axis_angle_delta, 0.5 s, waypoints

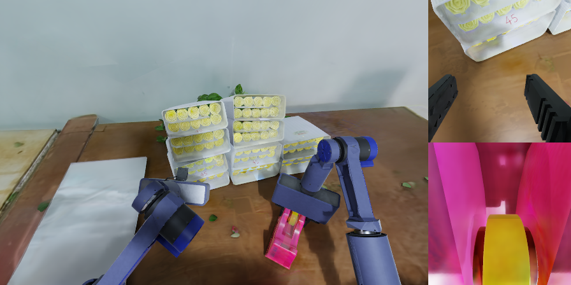R 627 -245 90, -1 -1 -100, -49 -87 1, 63. L 669 76 179, 60 -7 -79, -11 -99 0, 46. Base. Camera 325 -1 674, 74 -1 -67, 0 -100 1

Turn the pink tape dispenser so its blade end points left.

right position: -0.6 -3.2 0.1; rotation: -0.01 -0.01 -1.00 34.6; gripper: 2.2
left position: 0.0 0.0 -0.1; rotation: 0.04 0.85 0.53 0.8; gripper: 4.6
base: 0.0 0.0 0.0
